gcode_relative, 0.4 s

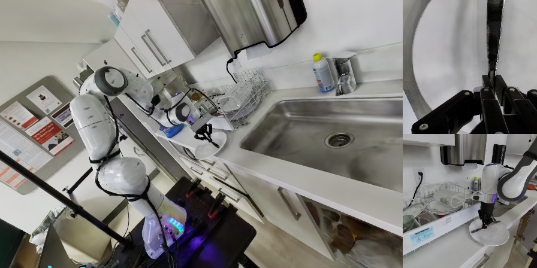R 458 243 46, -1 0 -100, -97 24 1, 12. Camera 82 -744 615, 31 85 -43, 66 -51 -55

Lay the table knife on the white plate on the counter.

G91 G1 X0.0 Y-0.1 Z-0.3 A0.0 B0.0 C0.0 S0.0
